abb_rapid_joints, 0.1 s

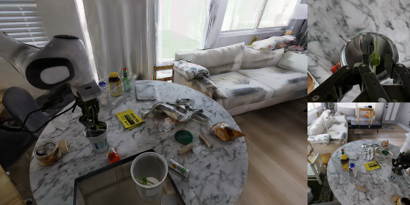R joints -5 -3 -1 -144 0 143 50, 459 -51 138, 0 0 -100, 83 55 0, 31. Camera 232 -521 576, 66 48 -58, 59 -81 0
MoveAbsJ [-5.2,-3.0,-1.2,-144.2,-0.2,142.9,49.6], vmax, fine, tool0;
g_MoveTo 31.4;

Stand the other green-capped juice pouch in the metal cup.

MoveAbsJ [-5.2,-2.9,-1.2,-143.8,-0.3,142.3,49.5], vmax, fine, tool0;
g_MoveTo 30.9;
